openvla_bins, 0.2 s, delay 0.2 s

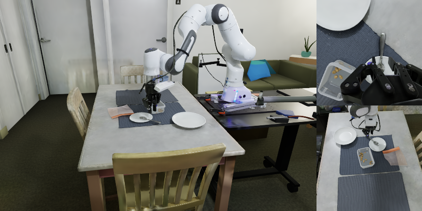R -34 29 1255, 1 92 38, -62 31 -72, 40. Camera 574, 0 -93 -37

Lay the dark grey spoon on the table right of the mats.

128 138 131 128 128 128 115
